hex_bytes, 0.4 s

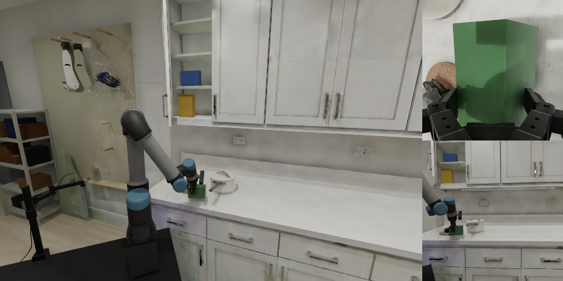R -118 640 1272, 6 84 55, -7 55 -83, 70. Camera 724, 0 22 97, 100 0 0

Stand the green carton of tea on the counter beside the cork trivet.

7F98778A7800800800977
